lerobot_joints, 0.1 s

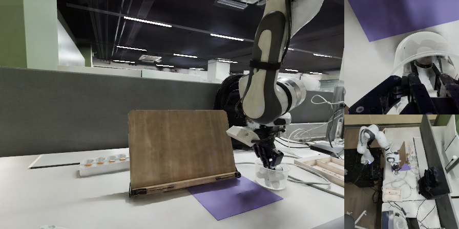R joints -2 28 -24 -136 -28 164 106, 443 -263 63, -6 -32 -94, 97 -23 2, 23. Camera 40 293 311, 92 -38 -11, -38 -92 4
{"j1.pos": -1.6, "j2.pos": 27.5, "j3.pos": -24.2, "j4.pos": -136.0, "j5.pos": -27.6, "j6.pos": 163.7, "j7.pos": 106.5, "grip.pos": 26}

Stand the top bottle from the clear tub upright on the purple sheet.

{"j1.pos": -1.4, "j2.pos": 27.3, "j3.pos": -24.5, "j4.pos": -136.4, "j5.pos": -27.8, "j6.pos": 163.9, "j7.pos": 106.7, "grip.pos": 0}
